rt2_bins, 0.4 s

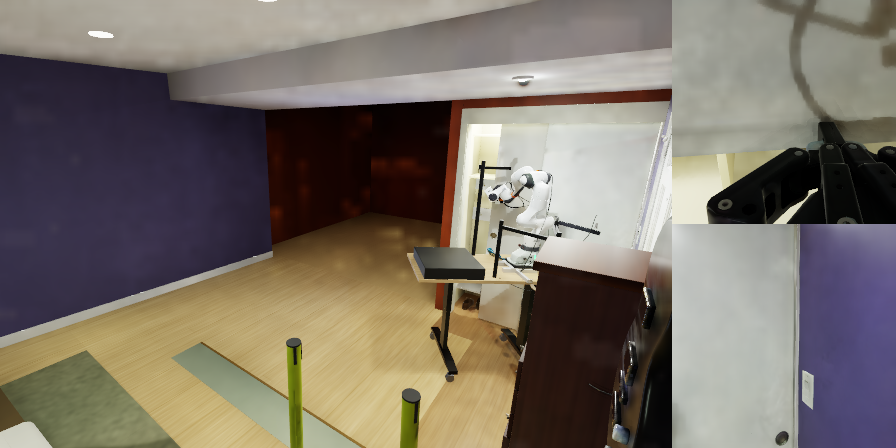R 644 67 475, 91 -40 -12, -11 5 -99, 0. Camera -2634 1396 1067, 96 5 -26, 5 -100 0

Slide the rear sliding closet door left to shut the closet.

0 143 148 128 128 128 128 255
